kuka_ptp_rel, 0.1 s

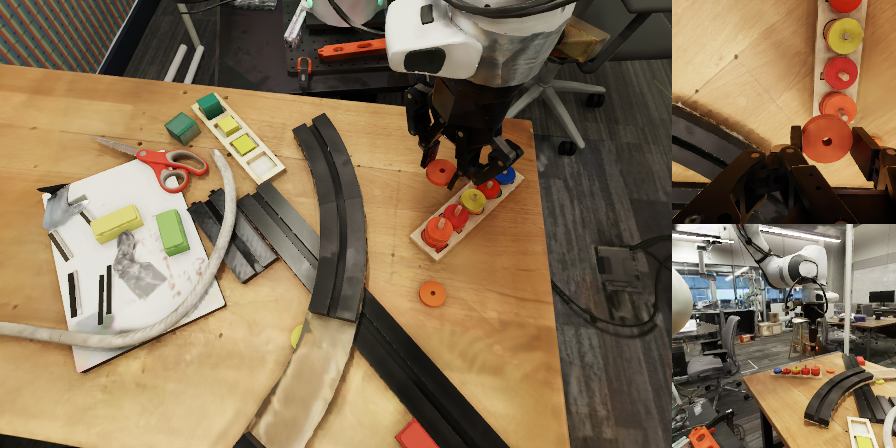R joints 65 16 -58 -127 20 135 46, 537 84 142, 0 3 -100, 78 62 2, 36. Camera 805 -63 535, -45 3 -89, 5 100 0

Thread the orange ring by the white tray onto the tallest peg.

PTP_REL {A1 -0.62, A2 0.65, A3 0.48, A4 0.98, A5 0.52, A6 -0.67, A7 -0.14}
GRIP(0.0)
